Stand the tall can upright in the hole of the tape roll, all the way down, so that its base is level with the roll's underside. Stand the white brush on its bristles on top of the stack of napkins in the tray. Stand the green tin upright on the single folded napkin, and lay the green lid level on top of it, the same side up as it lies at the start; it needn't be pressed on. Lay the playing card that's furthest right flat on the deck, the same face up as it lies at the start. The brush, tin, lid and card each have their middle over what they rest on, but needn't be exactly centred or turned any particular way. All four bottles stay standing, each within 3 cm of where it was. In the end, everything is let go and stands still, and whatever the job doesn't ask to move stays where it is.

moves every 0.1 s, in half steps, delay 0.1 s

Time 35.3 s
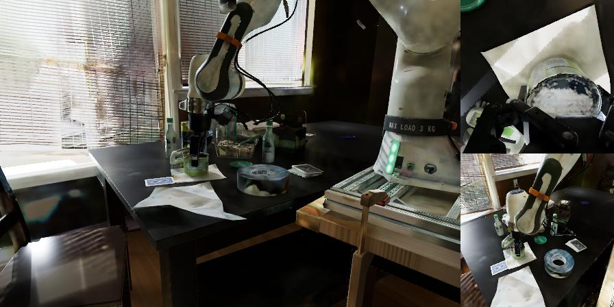C514 R474567485491600501491500400087e553420452

hold
R502504499
R502506499
R500504500
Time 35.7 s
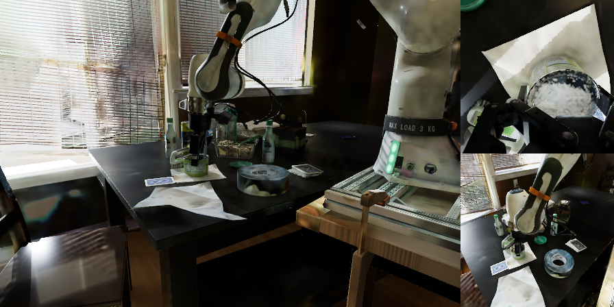C514 R474567485491600501491500400088e553419452

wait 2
R479494503
R460484504
R445466505
R435452504
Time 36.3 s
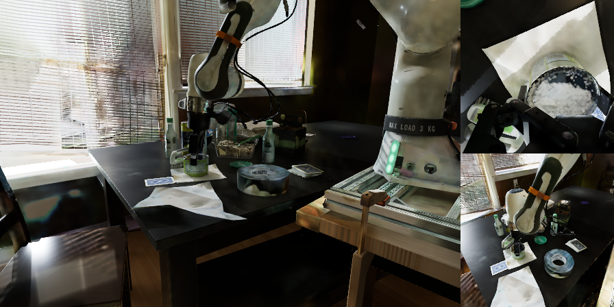C514 R472566485490600501492500400088e553419452

R444434509
R456420512
R472416530
R482418547
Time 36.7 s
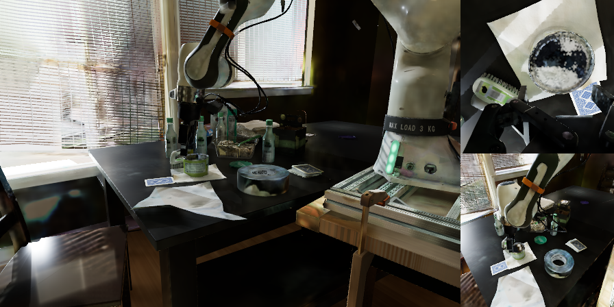C514 R465557486490599501492501400088e554418451

R490426564498502500500
R493436577
R492446582
R489452584
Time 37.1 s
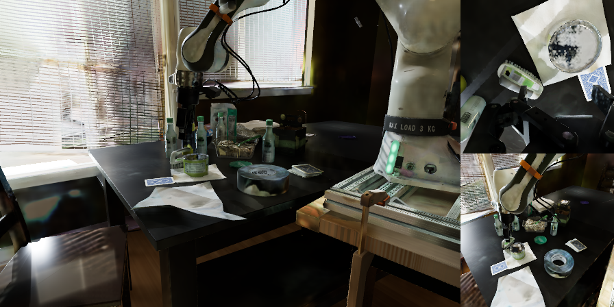C514 R464546495489599503490501401088e557414451

R485456585
R480458586496496501500
R478464587495496503500
R476472589495496503500
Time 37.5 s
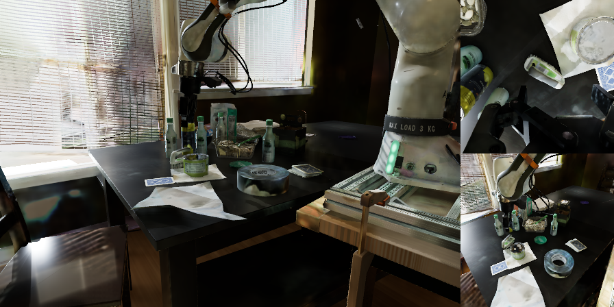C514 R464538509489599504489502401088e559415455

R473480590493496502486
R471484590493496502486
R467486591493498502489
R467486591493498504500
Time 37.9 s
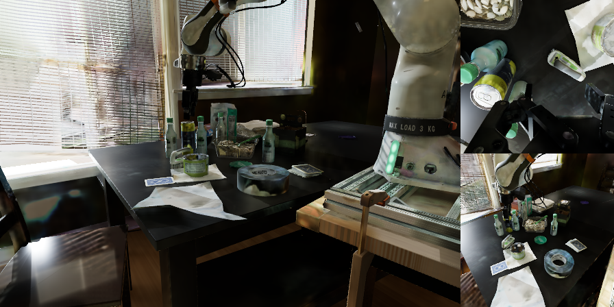C514 R463532522489599505490503401074e560417459

R464488592493496504500
R465490590491496504500
R467496566491496504500
R466502560491496504500
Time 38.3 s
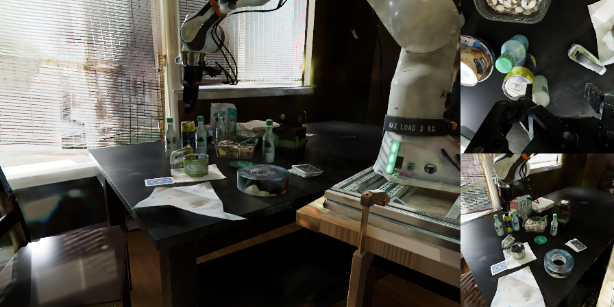C514 R462529536489599505489504401073e559422464

R468506554493496504500
R469506550493496504500
R471506542493496504500
R475514535493496504500
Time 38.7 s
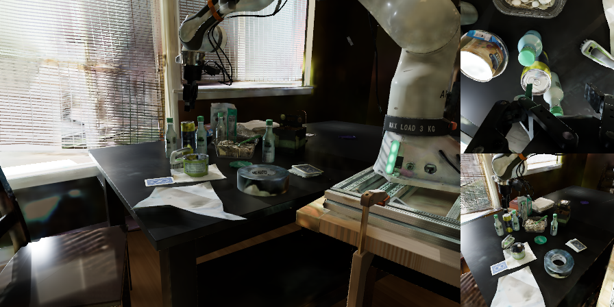C514 R461528544489599505489503401073e557428468

R475520527493496504500
R478524521493496504500
R479526517493496504500
R480524515493496504500
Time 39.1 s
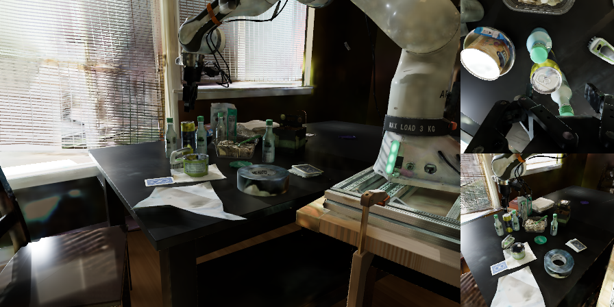C514 R460529548488599505489503401073e556432470

R482522514493496504500
R482520514493496504500
R483516510493496504500
R484512506493496504500
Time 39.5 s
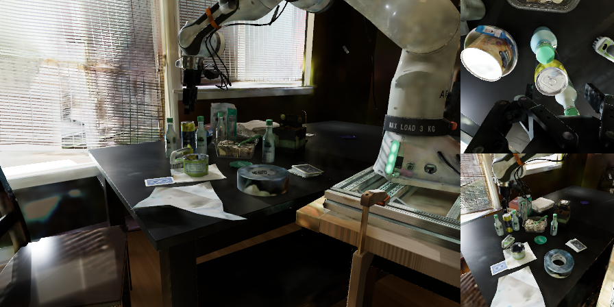C514 R459532550488599505489503401073e555435472

R485510502493496504500
R485508500493496504500
R486506499493496504500
R486506499493496504500
